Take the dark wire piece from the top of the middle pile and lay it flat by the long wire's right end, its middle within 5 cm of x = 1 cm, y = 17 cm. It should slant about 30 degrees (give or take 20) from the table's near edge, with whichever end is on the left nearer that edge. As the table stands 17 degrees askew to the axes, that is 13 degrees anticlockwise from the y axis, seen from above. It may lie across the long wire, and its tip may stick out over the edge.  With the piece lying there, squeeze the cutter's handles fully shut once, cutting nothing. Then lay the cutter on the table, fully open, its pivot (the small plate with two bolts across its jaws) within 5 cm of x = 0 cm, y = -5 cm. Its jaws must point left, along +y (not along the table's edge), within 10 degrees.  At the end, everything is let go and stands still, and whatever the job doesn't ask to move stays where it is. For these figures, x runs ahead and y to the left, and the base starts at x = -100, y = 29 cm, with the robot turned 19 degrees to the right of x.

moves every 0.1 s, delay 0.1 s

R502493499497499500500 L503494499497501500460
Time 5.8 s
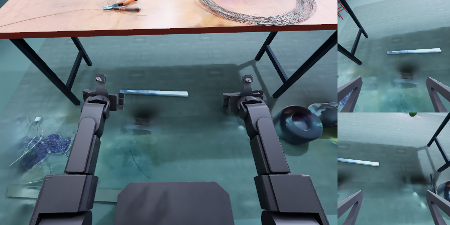C560 R573631348508555583599486500099e580607231 L436629349489553584598518501099e431606231

R506488498494499500500 L505488499494502499460
R512470498494498501500 L512473500494503499460
R519458498494498500500 L515462501493504499460
R525444499496499499500 L520450503493505498473
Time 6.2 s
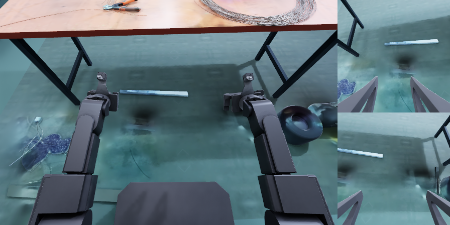C560 R574627345503567574599489506099e584606233 L439626345492567574599515497035e431606234

R524441497494498500500 L521446502493505499488
R523439497493498499500 L523444501493505499500
R525438498493498499500 L524446500491506499500
R522441497493497500500 L524449500491506498500
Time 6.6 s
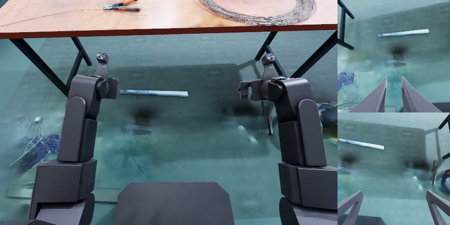C560 R580608341497578562599493513099e594601239 L447609343498580560599511488022e427602245

R524445496493498499500 L522451501491505498500
R521451497492498500500e567452521 L521458500491505498500
R518456498492498500500e593423518 L502465498490508509500e388385571
R524467494490496492500 L498472497489506507500e428395559
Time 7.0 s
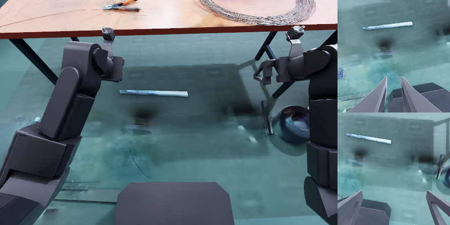C560 R586590339490586551598501518099e610587248 L456594342509588546598500482022e410584264

R516472496492497495500 L505476496489506505500
R503482498493497499500e531449512 L506482498493505504500
R507486497493497498500e526454509 L505489498493503501500e493463519
R510489499497500497500 L500496498496502502500e494477509
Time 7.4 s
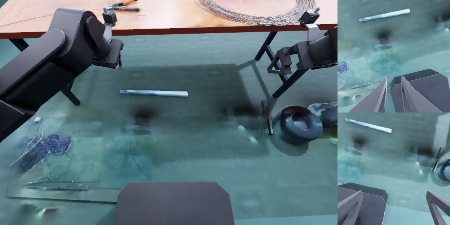C560 R589582337489591540597502523099e630565252 L461587340512594531596497474022e396559279

R507495502 L492495504501500503500
R503501501 L494499503
R503501501 L496500501
R503500501 L496500501
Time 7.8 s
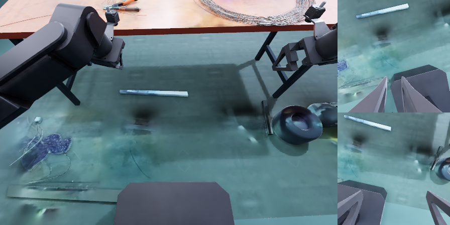C560 R590581337490591539597501523099e632560253 L460585341510594532596498474022e395555281

R503500501 L496500501
R502500501 L496501501
L497501501
hold
B505500500
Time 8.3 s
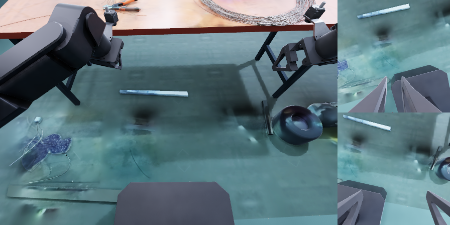C560 R590581337491591539598501522099e632560253 L459586341510594532597499474022e395554281

B510500500
B515500500
B519500500
B520500500
B521500500
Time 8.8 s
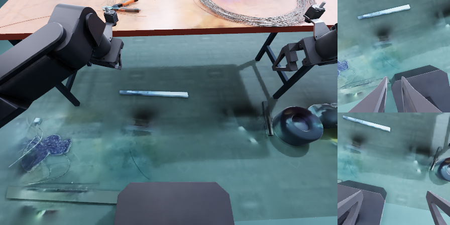C560 R589582339490591539597501523099e633561255 L459586342509594532597499475022e395555280

B521500500
B521500500
B521500500
B521500500
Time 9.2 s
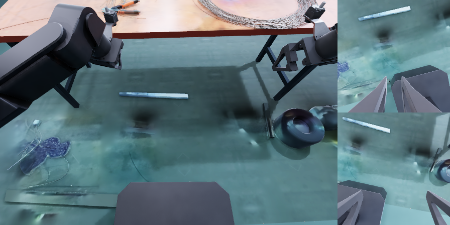C560 R591580339491591539598501522099e634559255 L460585343509594532597499474022e396554283

B521500500
B521500500
B520500500
B520500500
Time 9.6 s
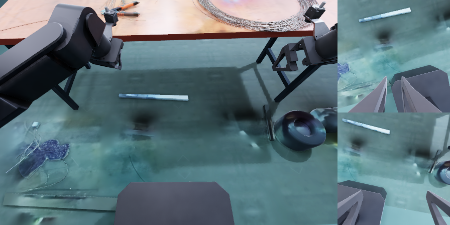C560 R589581339490591539597501523099e632560255 L458586342509594532597499475022e394554281

B520500500
B521500500
B521500500
B521500500
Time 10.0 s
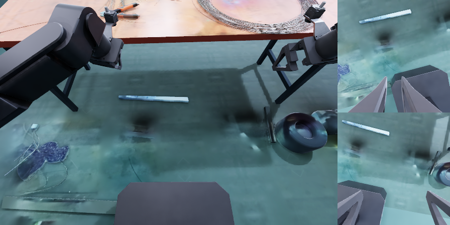C560 R590581336491591540598500522099e633560252 L460586341509594532597499474022e395555280

B521500500
B521500500
B521500500
B520500500
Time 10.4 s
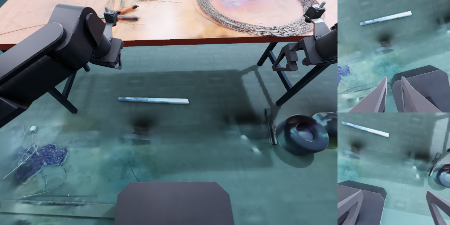C560 R589581339490591540597500522099e632561255 L458586343509594532597499475022e394555282

B520500500
B520500500
B521500500
B521500500
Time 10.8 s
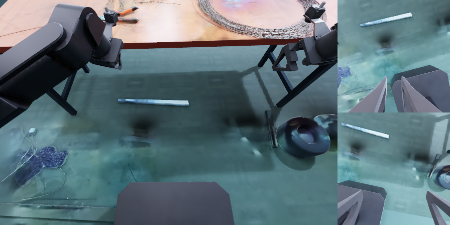C560 R592580339491591540597500522099e634560254 L461585343509594532597499474022e397554282

B521500500
B521500500
B521500500
B521500500
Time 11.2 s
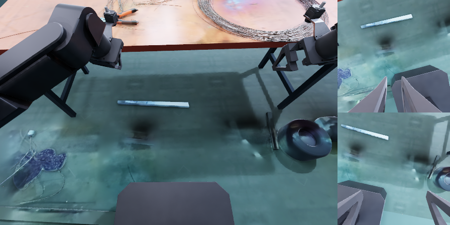C560 R587586339491591540597500522099e629565255 L456591343509594532597499474022e392560282

B520500500
B520500500
B520500500
B521500500
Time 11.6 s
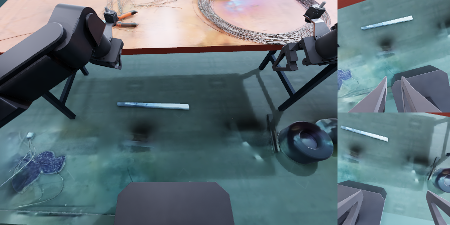C561 R590582337491591540598500522099e633562252 L460588341510594532597499474022e395556281

B521500500
B521500500
B521500500
B521500500
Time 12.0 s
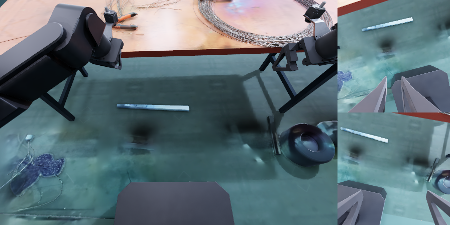C560 R585576338490591539597500523099e629555254 L455581341509594532597499475022e391550280

B521500500
B521500500
B521500500
B520500500
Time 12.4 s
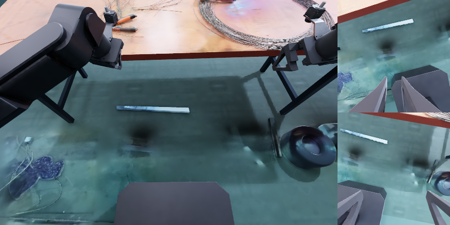C560 R590583341490591539597500523099e633562257 L459588344509594532597499475022e395556282

B520500500
B520500500
B521500500
B521500500
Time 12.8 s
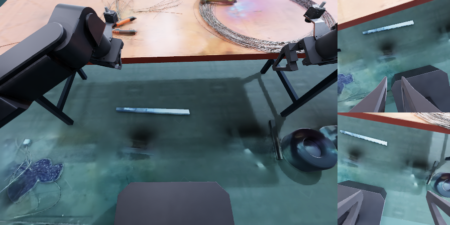C560 R591579339490591539597500523099e634558255 L460584342509594532597499475022e396552281

B521500500
B521500500
B521500500
B521500500
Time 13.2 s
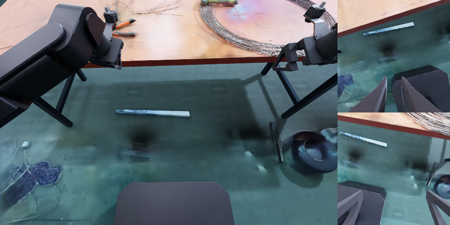C560 R587582339491591540597500522099e630562255 L456587343509594532597499474022e392556282

B521500500
B520500500
B520500500
B520500500
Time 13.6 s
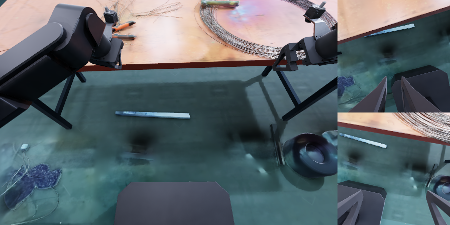C560 R586583335491591540598500522099e628562251 L455588339509594532597499474022e391556279

B520500500
B521500500
B521500500
B521500500
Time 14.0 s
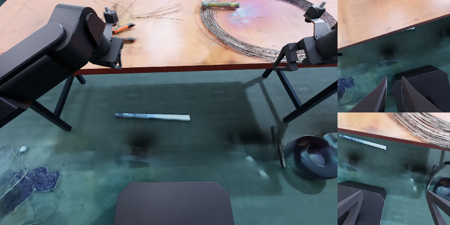C560 R593580342491591540597500522099e635559258 L462585346509594532597499474022e398553285

B521500500
B521500500
B521500500
B521500500
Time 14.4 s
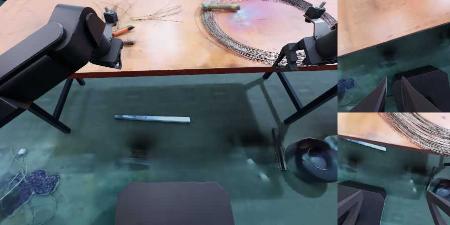C560 R588581338491591540598500522099e631560254 L458586342509594532597499474022e393554281

B521500500
B520500500
B520500500
B520500500
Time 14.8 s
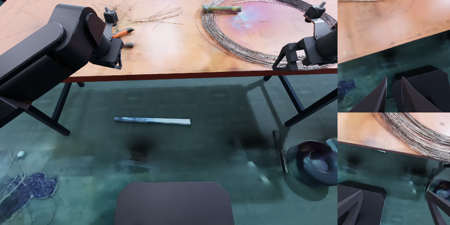C559 R589580339490591540597500523099e632559255 L458585343509594532597499475022e394553282

B520500500
B521500500
B521500500
B521500500
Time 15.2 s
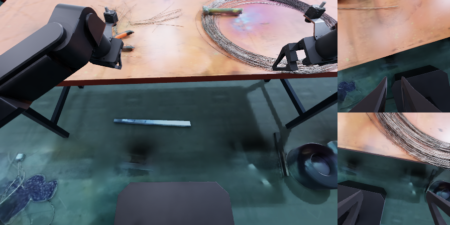C560 R589581338491591540598500522099e631561254 L459586343510594532596499474022e394555283

B521500500
B521500500
B521500500
B521500500
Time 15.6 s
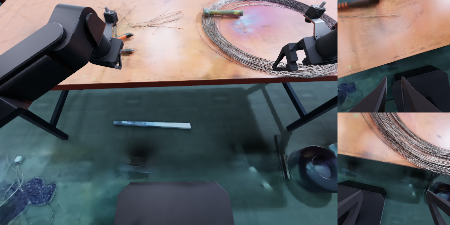C561 R596578336491591540597500522099e639557252 L465583340509594532597499474022e401552280

B521500500
B520500500
B520500500
B520500500
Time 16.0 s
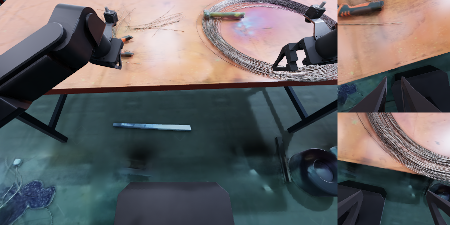C560 R585576342490591540597500523099e628556258 L454581345509594532597499475022e390550284

B520500500
B521500500
B521500500
B521500500
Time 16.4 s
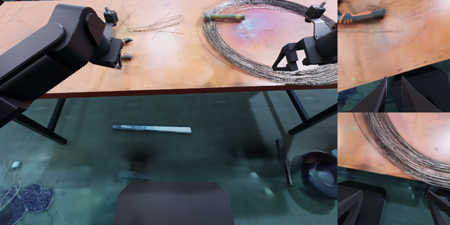C560 R591579339491591540598500522099e633558255 L460584344509594532597499474022e396553283

B521500500
B521500500
B521500500
B521500500
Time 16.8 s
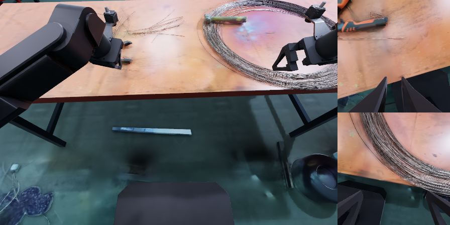C560 R589577340491591540598500522099e631556256 L458582345510594532596499474022e394551285

B521500500
B520500500
B520500500
B520500500
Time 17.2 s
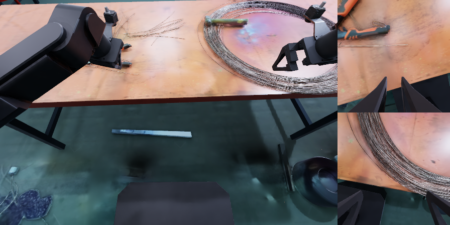C561 R589581340490591540597500523099e632560256 L458586344509594532597499475022e394554283

B521500500
B521500500
B521500500
B521500500
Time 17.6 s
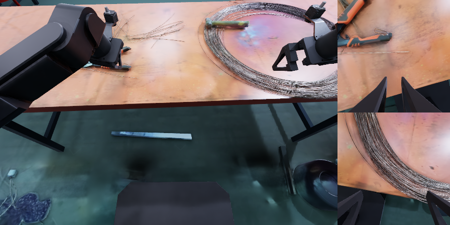C560 R586582338490591540597500523099e629561254 L455587342509594532597499475022e391555281

B521500500
B521500500
B521500500
B521500500
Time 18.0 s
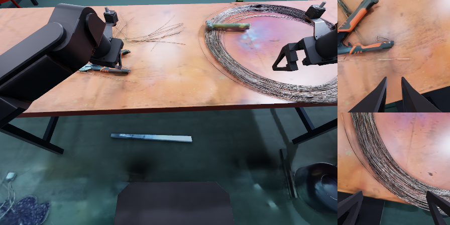C559 R589579337491591540598500521099e630558252 L458584343510594532596499473022e393553283

B520500500
B520500500
B520500500
B521500500
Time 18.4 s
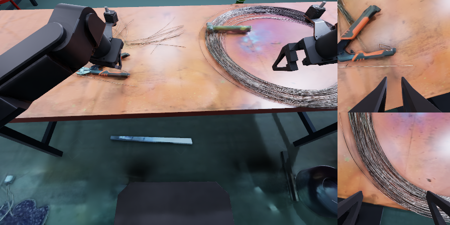C560 R586580339491591540598500522099e629559255 L456585344509594532597499474022e391553283

B521500500
B521500500
B521500500
B521500500
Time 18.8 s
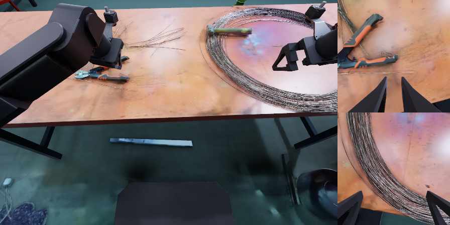C560 R588581340490591540597500523099e631560256 L457586343509594532597499475022e393554282

B521500500
B521500500
B520500500
B520500500
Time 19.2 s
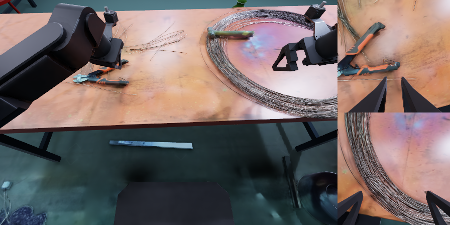C560 R590581337491591540598500522099e632560252 L459586341509594532597499474022e394554280

B520500500
B521500500
B521500500
B521500500
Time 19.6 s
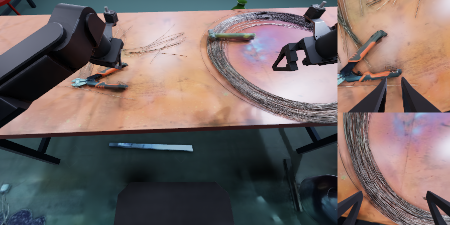C560 R592579337491591540597500522099e634559253 L461584341509594532597499474022e397553281

B521500500
B521500500
B516500500
B511500500
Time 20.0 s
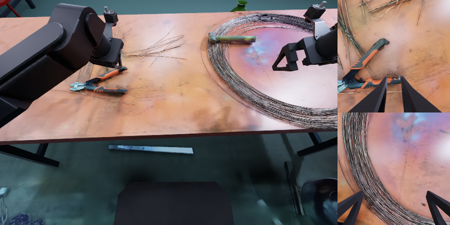C560 R590581336491591540598500522099e632560251 L459586341509594532597499474022e395555280

B506500500
hold
hold
hold
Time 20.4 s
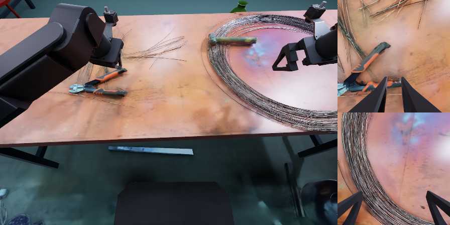C560 R584579338490591540597500522099e627558254 L453584342509594532597499475022e390553282

L505502504498501501500
L509504509497503502500
L516509520495504502500
L526511526494506502500e525482532
L532515532492506502500e533477538
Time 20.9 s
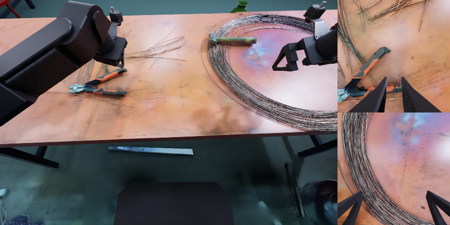C560 R584579338490591540597500523099e627558254 L458588347510596525595498469022e395550287

L528514537493506506500
L530517538492505504500
L532519535491505503500
L525516532491504504500e544477530
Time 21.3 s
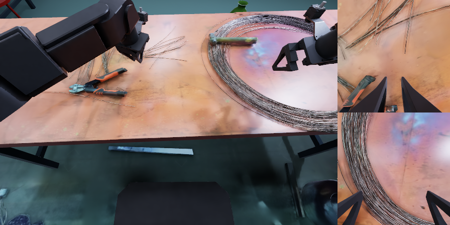C560 R584579338490591540597500522099e627558254 L470593361506599515591501459022e409544300

L521513529492504504500e544472527
L512508527494505507500
L513509521493503504500
L511509515494502503500
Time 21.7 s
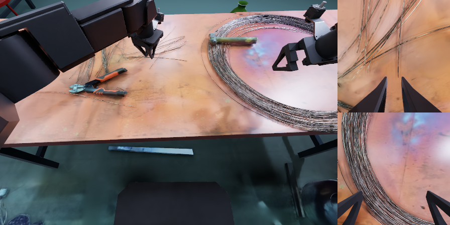C560 R584579338490591540597500522099e627558254 L477598370502600504587500451022e424537309

L509505511495502502500e529483511
L504500507497501501500e517484507
L498497507501500504500
L502499501
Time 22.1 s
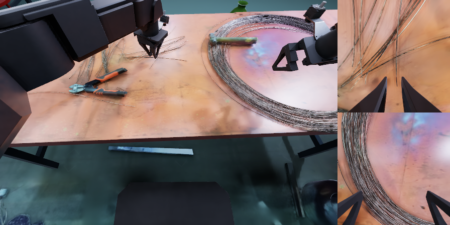C560 R584579338490591540597500522099e627558254 L478599373501600499586499450022e431533312

L504500499
L504501499
L504500499
L504500499
L504500499
L502500500
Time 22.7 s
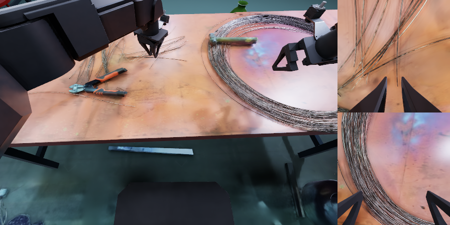C560 R584579338490591540597500522099e627558254 L479599373500600500586500449022e432533312

hold
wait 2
L500504497500499500500
L501508495499497500500
L501510495
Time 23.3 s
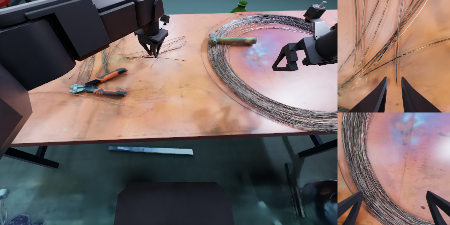C560 R584579338490591540597500522099e627558254 L479599373500600500587500451022e432533312

L501513496e502497501
L501513497e503495502
L497509499
L498502503
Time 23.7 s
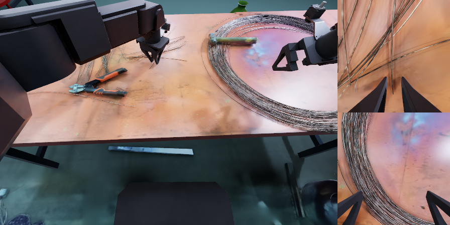C560 R584579338490591540597500522099e627558254 L480605371500600498587499451022e433534312

L499503502
L500504501
L500504500e503492502
L500504501e504490502
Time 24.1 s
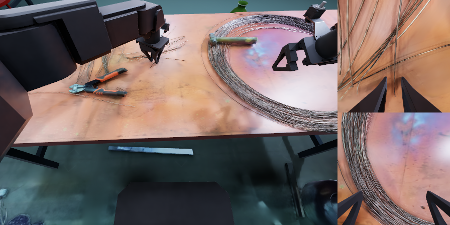C560 R584579338490591540597500522099e627558254 L480606371501600499588498452022e434533312

L497505500
L499504500
L499504500
L499505500
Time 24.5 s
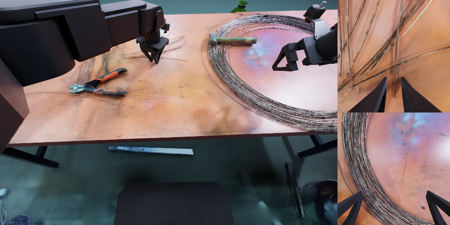C560 R584579338490591540597500522099e627558254 L480606372500600499587500451022e435531313

L499507499
L499507498e502496501
L499507498e502496501
L498507498
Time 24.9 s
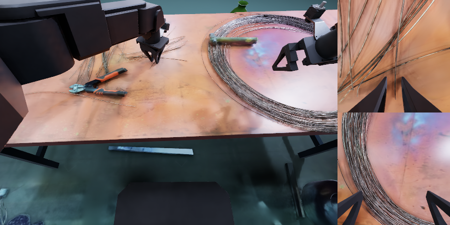C560 R584579338490591540597500523099e627558254 L480606372501600500588499452022e435530313

L498507497
L498507497
L498507497
L498507497
L498507497
L498507497500500500477
L498507497500500500477
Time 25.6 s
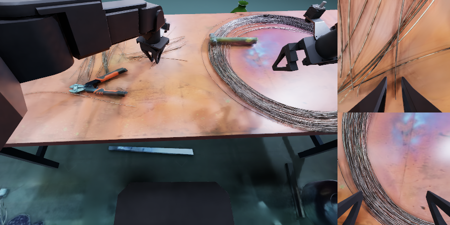C560 R584579338490591540597500522099e627558254 L480606373500600501588500452010e436530313

L498507496498500500490
L498506496
L498506496
L499506496
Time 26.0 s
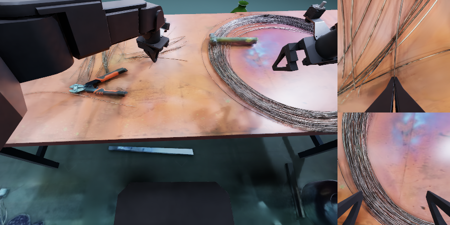C560 R584579338490591540597500522099e627558254 L480606373500600501587500451001e436530313

L499500496
L499493496
L497482495
L498471495
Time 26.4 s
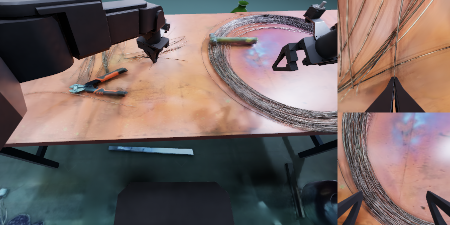C560 R584579338490591540597500522099e627558254 L481606370500600498587499451001e434528313

L489470490
L481471485e465474494
L487483487e475481495
L494489496502503501499
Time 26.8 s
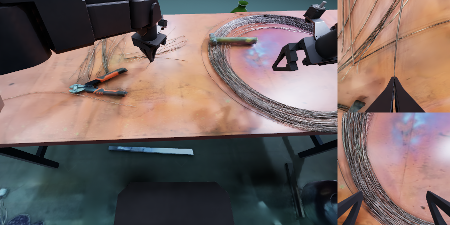C560 R584579338490591540597500522099e627558254 L475598364500600497587499451001e427524312

L500493502
L500494503
L501494503
L500494503
L500494503
L500495502
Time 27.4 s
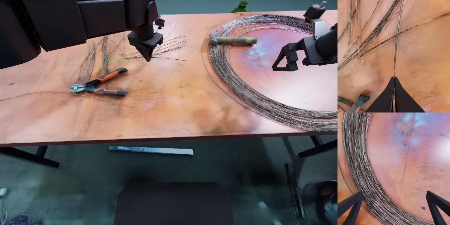C560 R584579338490591540597500522099e627558254 L475597365500600498587499451001e425522311

L500497501
hold
hold
hold
